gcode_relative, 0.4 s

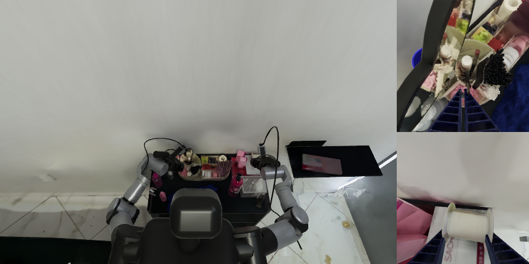R 556 -406 117, 71 10 -70, 14 -99 0, 54. L 505 55 149, 43 -46 -78, -71 -70 2, 7. Camera -113 -26 1412, 56 -1 -83, 0 -100 1

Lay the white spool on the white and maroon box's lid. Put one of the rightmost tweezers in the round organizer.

T1 G91 G1 X0.4 Y-0.3 Z-4.1 A0.0 B0.0 C0.0 S47.4
T2 G91 G1 X0.9 Y-0.9 Z-3.2 A0.0 B0.0 C0.0 S0.0
